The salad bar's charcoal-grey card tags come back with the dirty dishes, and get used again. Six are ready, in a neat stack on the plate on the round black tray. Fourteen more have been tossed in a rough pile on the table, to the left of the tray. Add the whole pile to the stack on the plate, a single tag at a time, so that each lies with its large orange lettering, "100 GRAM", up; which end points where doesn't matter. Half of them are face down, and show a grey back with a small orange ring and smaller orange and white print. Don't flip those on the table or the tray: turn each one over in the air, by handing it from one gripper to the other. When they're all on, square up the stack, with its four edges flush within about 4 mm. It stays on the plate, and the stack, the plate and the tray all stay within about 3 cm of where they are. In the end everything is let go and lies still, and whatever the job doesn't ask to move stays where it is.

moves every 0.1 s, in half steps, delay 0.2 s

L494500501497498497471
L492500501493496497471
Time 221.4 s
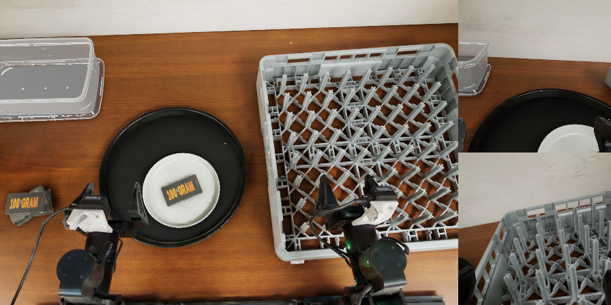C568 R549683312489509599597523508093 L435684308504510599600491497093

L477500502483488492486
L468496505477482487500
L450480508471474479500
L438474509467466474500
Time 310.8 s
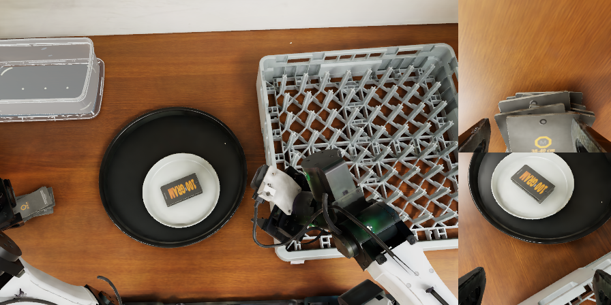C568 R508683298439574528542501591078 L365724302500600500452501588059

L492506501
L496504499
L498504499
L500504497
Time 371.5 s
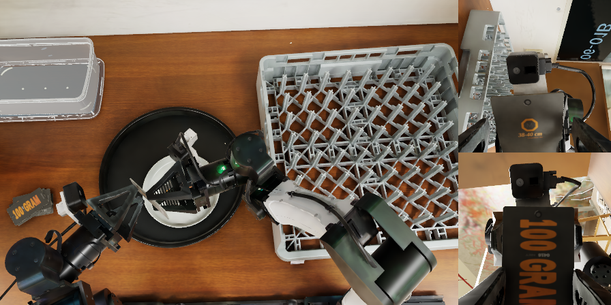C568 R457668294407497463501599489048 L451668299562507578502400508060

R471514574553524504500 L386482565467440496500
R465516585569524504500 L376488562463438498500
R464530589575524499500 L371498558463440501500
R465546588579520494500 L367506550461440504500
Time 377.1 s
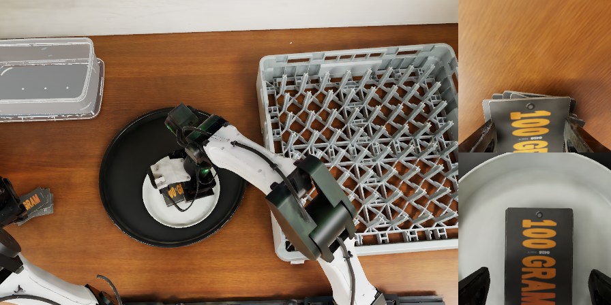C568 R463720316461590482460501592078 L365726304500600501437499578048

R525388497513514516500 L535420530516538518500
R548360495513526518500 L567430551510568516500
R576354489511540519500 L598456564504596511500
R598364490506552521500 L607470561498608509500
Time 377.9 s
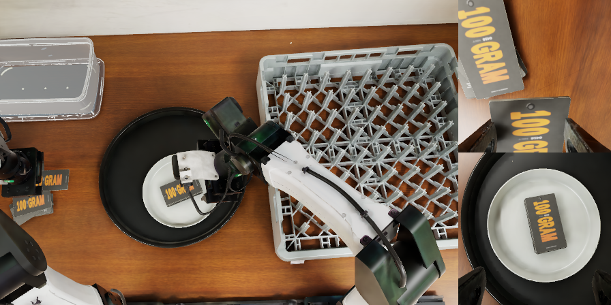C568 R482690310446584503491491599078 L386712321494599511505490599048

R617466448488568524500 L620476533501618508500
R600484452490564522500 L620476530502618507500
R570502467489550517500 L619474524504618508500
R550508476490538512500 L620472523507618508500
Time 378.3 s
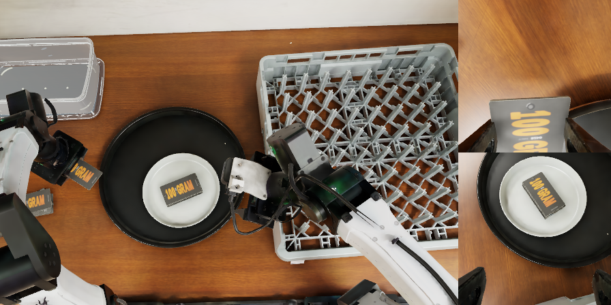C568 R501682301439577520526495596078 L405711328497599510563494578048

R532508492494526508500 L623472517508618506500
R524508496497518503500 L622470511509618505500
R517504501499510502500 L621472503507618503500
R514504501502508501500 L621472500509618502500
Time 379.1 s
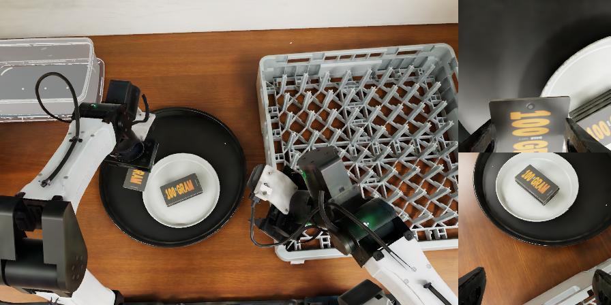C568 R506682298438574526540502592078 L445711328503600505594499466048

R510502500 L599494472503602497500
R507500503 L587500472500590497500
R505502504 L565518473494570498500
R503502503 L551528475488556498500
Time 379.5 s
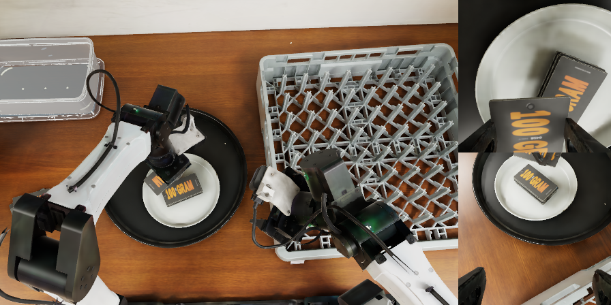C568 R507682298438574527541501591078 L461710323504600503562500421048

L531534481486534499500
L518534487486518499500
L512526492490508497500
L511520493493504497500
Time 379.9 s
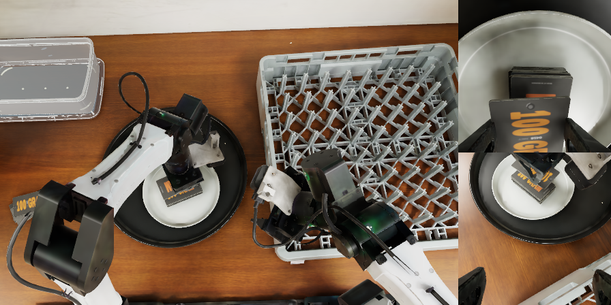C568 R507683298439574528542500591078 L466716319501600494543495410048

L512510494495504496500
L511508496495502496500
L513504497
L513500497
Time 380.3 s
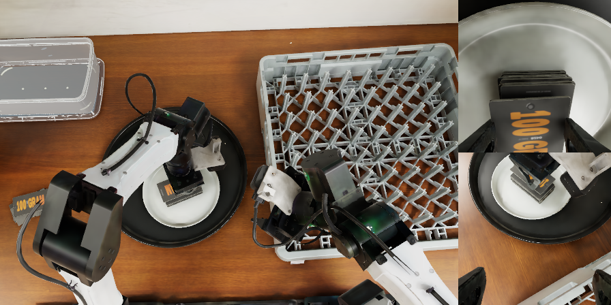C568 R508683298439574528542500591078 L466719319499600491542492410048

L514496499499502494500
L513496500499502494500
L513496500499500494500
L513496497499500494500
L511498499
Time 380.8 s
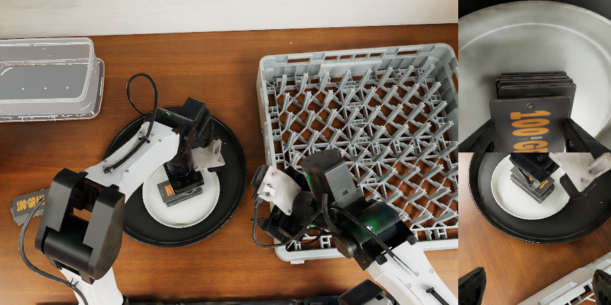C568 R508683298439574528542500591078 L466720319499600490542491409048

L508498499
L506498499
hold
hold
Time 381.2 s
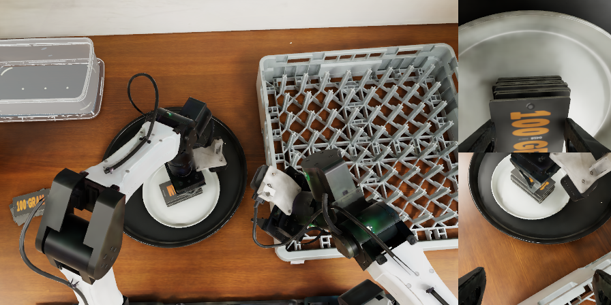C568 R508683298439574528542500591078 L467720318501599490541490409048

hold
hold
L499498502500500500512
L497498500500500500512
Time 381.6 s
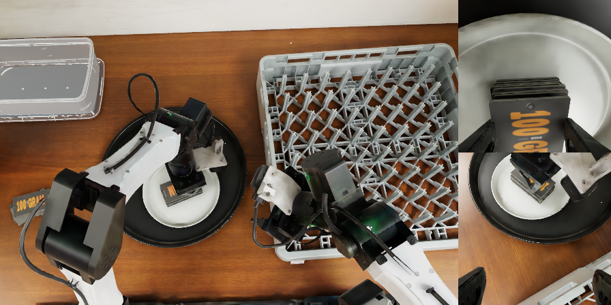C568 R508683298439574528542500591078 L467720318501599489541490409048

L499488502504500498507
L499478502508500496500
L491452505515492494500
L482428509523486490500
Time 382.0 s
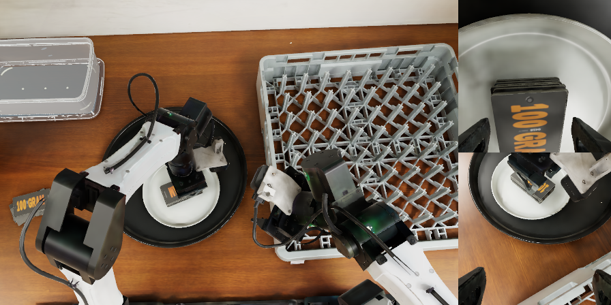C568 R508683298439574528542500591078 L467720318501599490541490409060

L447432524522450492500
L408452534515416494500
L373482539505388497500
L363494539503376497500
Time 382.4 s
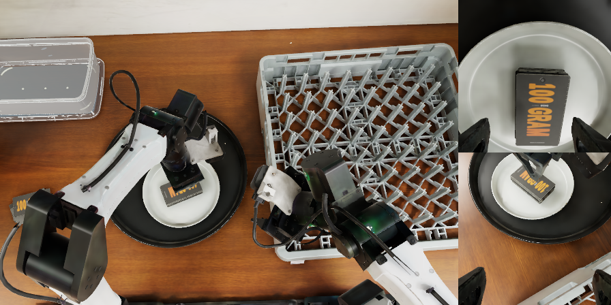C568 R508683298439574528542500591078 L462708323507600503556498417060

L358496532504370495500
L355496527504366495500
L352498514504364495500
L350498507504364495500
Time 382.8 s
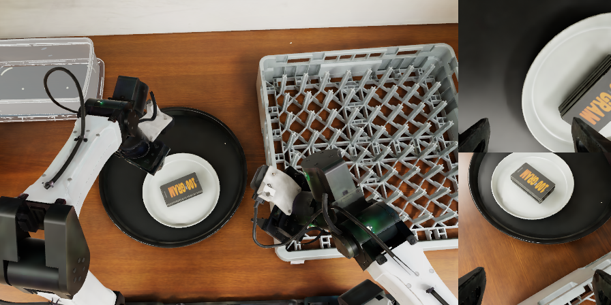C568 R508683298439574528542500591078 L440708331506599508595497469060

L348502498504364495500
L345504488503364497500
L345508475501364496500
L345512470501364496500
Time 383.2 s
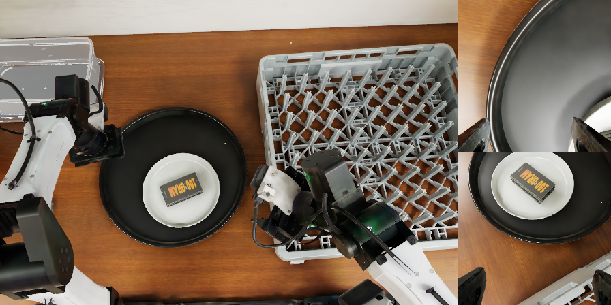C568 R508683298439574528542500591078 L416708332503599513593493537060

L342518457502362494500
L341524449501362496500
L347526435499366494500
L354528426498374496500
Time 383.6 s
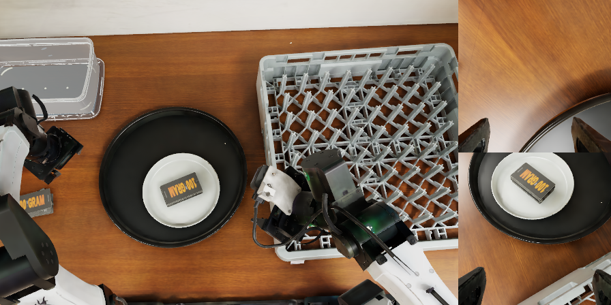C568 R508683298439574528542500591078 L391709326497599514546489588060

L373528425497390497500
L387528427496404499500
L418538439491434498500
L442546448488456496500
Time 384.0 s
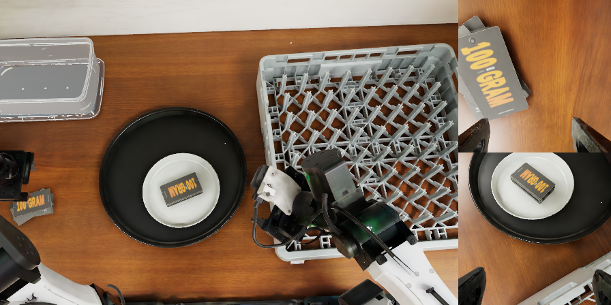C568 R508683298439574528542500591078 L371714315495599510488490599060

L469550465487476494500
L482548475487486494500
L494538488490496497500
L499532494491502498500
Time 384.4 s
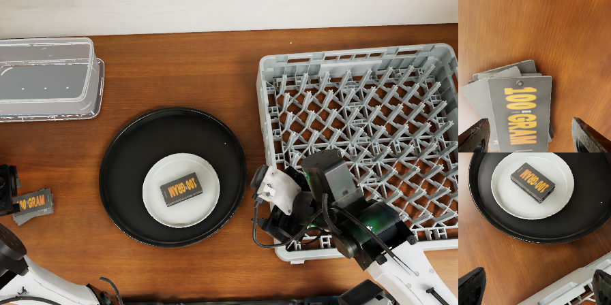C568 R508683298439574528542500591078 L367722309499600503472497596060

L497522495494502501500
L495518493
L495514493
L496512492
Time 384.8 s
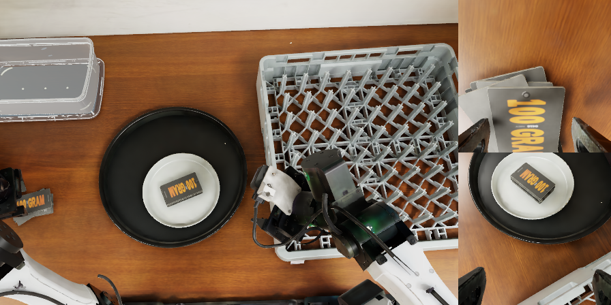C568 R508683298439574528542500591078 L367725309501600501472499596060

L498512490494500501500
L499512489494500501500
L498512490494500501500
L498512490494500501500
L498510490494500501500
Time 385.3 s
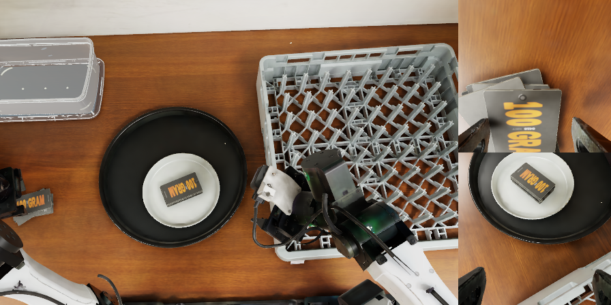C568 R508683298439574528542500591078 L367725309501600502472499596060

L496506492
L498504493
L497502495
L499502494
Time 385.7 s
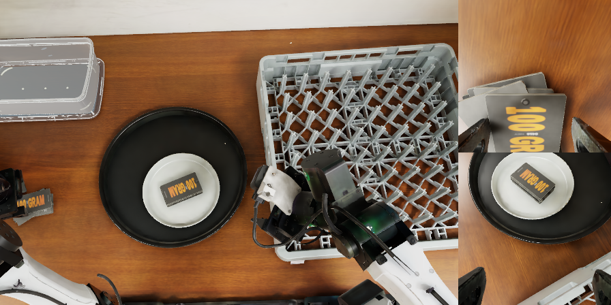C568 R508683298439574528542500591078 L367726308501600500472500596060

hold
hold
hold
hold
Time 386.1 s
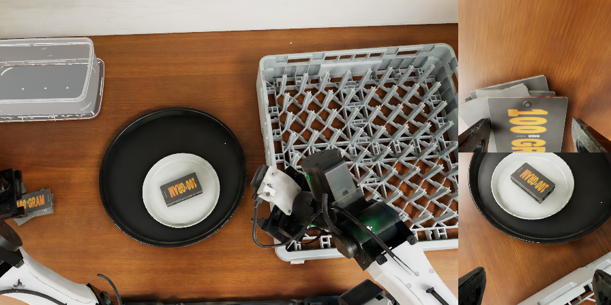C568 R508683298439574528542500591078 L367726308500600499472501596060

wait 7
L503502500500500500486
L503502500500500500486
L500500503500500500493
L499500504
L498500506
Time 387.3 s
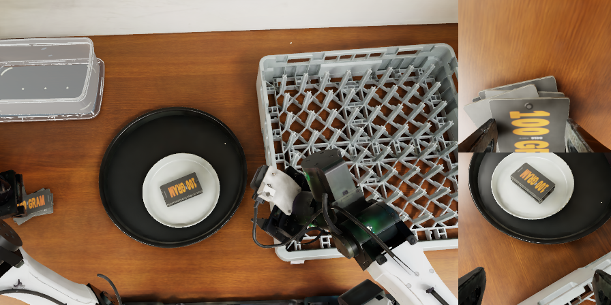C568 R508683298439574528542500591078 L367726307500600497472503596049

L498500506
L498500506
L499500507
L499500507
L498500506
L498500506
L499500507
L498500506
L499500504
L498490506504500501500
L498480506507500503500
L501454508512502510500
L504428511517506517500
L535414536519536518500
L564414564516568518500
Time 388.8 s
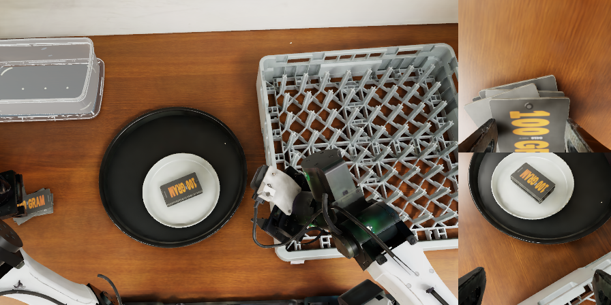C568 R508683298439574528542500591078 L367724307499600499472500596049

L596434578511594514500
L611450572507606513500
L617458559503610513500
L618458554504614514500
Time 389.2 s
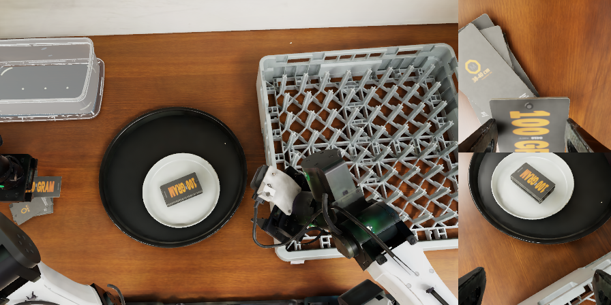C568 R508683298439574528542500591078 L380715319493599508513493599049

L622460547504616514500
L624462538503616513500
L625466529503616513500
L627468521503616513500
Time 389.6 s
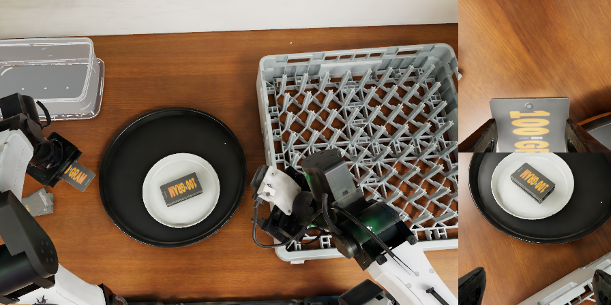C568 R508683298439574528542500591078 L401712328495599512568495573049

L628468511504616514500
L628470503506616512500
L626472494504614511500
L625474488504614511500
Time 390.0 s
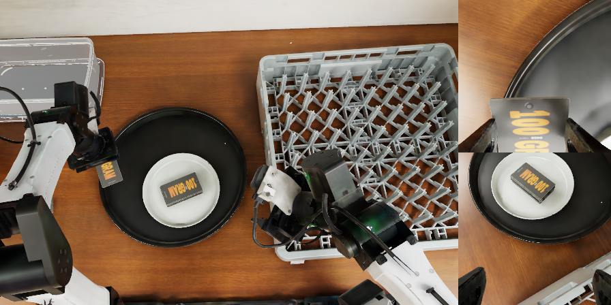C568 R508683298439574528542500591078 L424711332498599514598499520049

L626476478504616511500
L624478471504616511500
L617482463504614511500
L611484458502610510500
